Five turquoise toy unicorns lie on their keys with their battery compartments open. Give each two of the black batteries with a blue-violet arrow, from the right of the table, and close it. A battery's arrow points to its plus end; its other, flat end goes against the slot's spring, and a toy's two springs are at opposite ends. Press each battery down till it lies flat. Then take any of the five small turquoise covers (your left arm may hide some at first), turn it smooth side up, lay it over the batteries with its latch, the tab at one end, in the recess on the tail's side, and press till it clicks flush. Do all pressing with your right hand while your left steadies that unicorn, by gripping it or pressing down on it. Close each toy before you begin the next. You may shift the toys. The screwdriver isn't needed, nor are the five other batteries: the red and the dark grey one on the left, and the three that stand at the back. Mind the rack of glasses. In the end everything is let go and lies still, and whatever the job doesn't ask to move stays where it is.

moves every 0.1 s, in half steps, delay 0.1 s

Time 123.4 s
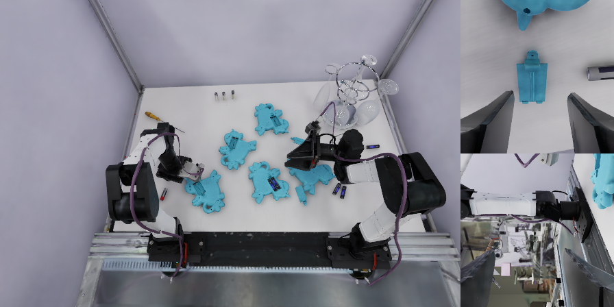C561 R534686348401500513501600504057 L430721353509599494467498406046

R504502502 L506498506
L504498504
hold
hold
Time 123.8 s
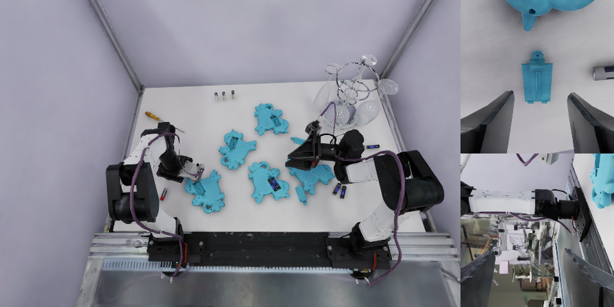C561 R535686348401499512500600506057 L431721354509599495465499406046

hold
hold
hold
L506516500502500500490
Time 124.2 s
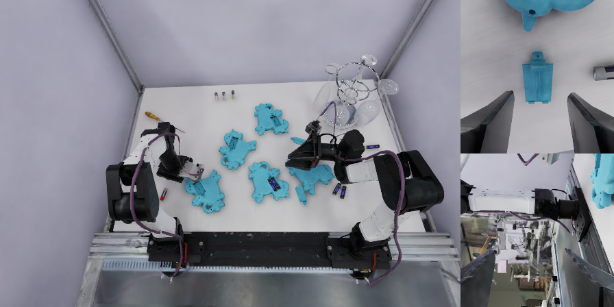C561 R535686348401499512500600507057 L431721354509599495464499407046

L510534500504502500490
L508542500504502500493
L506542502
L502532508
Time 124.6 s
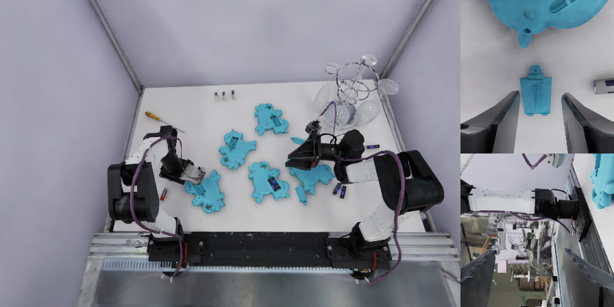C561 R535686348401499512500600507057 L432725353509599496463500407036

L500530508
L500526502
L502522500
L502518498
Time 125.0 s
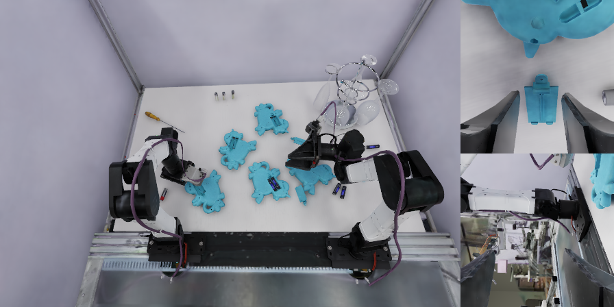C561 R535686348401499512500600507057 L432728354509600498463502407036

L502514498
L502512496
L502512494
L502512494
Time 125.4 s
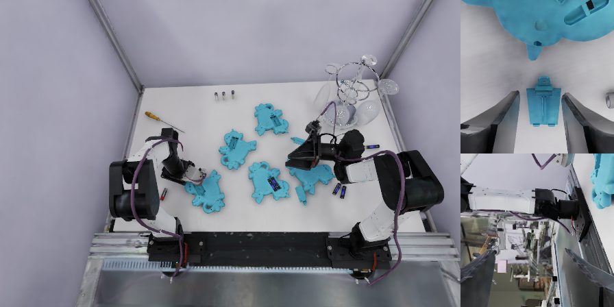C561 R535686348401499512500600507057 L432729354509600499463502407036

L502512494
L502510494
L500506496
hold
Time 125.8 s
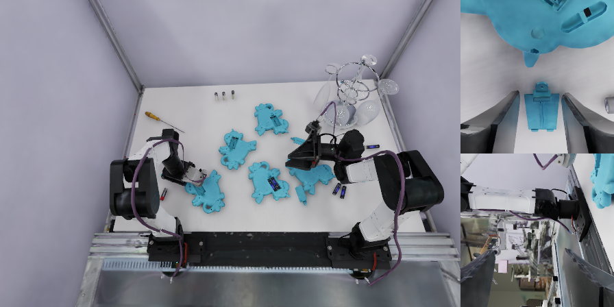C561 R535686348401499512500600506057 L432730354509600497463501407036

hold
hold
L500500498500498500464
L500500498500498500464
L500500500500498500476
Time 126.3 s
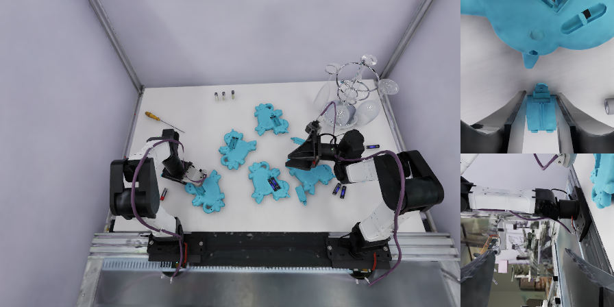C561 R535686348401499512500600506057 L432730354509600497463501407019

L500498500500500500488
L500498500500500500488
L500498500500500500488
L502474492496498500490
L501450482492496498490
L510420490500476492490
